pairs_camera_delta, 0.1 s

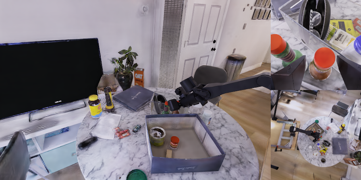R 252 93 788, -26 33 91, 93 -18 33, 47. Camera 599, -1 -89 -46

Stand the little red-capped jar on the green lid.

position x=+5 y=-5 z=-18 rotation rx=-0.1 ry=-0.1 rz=-0.3 grip=+23
